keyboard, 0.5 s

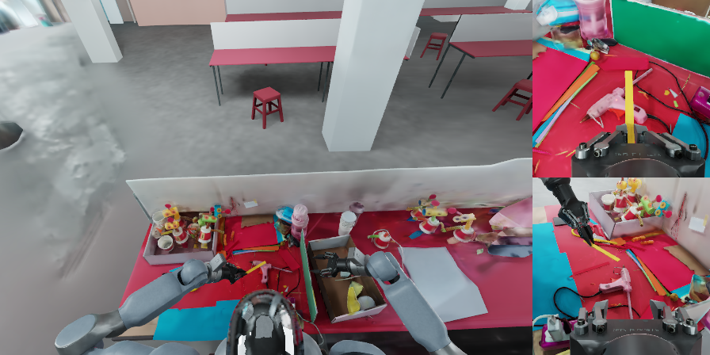R 180 997 465, -70 64 32, 35 -8 93, 57. L -120 1105 477, 56 77 32, 52 -2 -85, 11. Camera 1245, -1 71 71, 100 2 0

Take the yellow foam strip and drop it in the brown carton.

R> a93 f17 w34 k6 q16 l8 x22 L> d73 r44 w19 e28 x11
